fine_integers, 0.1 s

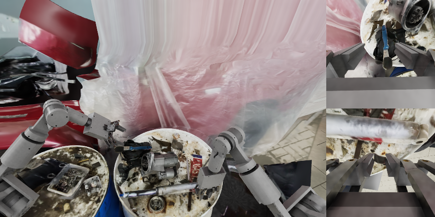R 454 -180 45, 2 1 -100, 19 -98 -1, 25. L 665 217 205, 35 -50 -79, -91 0 -41, 64. Base. Camera 102 2 786, 82 1 -58, 1 -100 -1
45413,-17988,4527,-31199,-2919,-303,2513,66486,21749,20528,19347,-21684,9827,6365,0,0,0

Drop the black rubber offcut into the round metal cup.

45051,-17451,5548,-30867,-4728,-303,0,66459,21771,20539,19348,-21685,9833,6470,0,0,3
